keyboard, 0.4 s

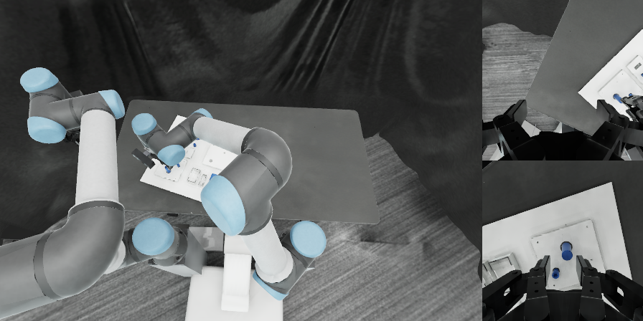R -307 968 489, 0 100 0, -80 0 60, 34. L -521 783 493, 0 100 0, 91 0 41, 85. Camera 1056, 1 89 46, 100 -1 0

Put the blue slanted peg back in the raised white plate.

R> f1 x1 L> x1
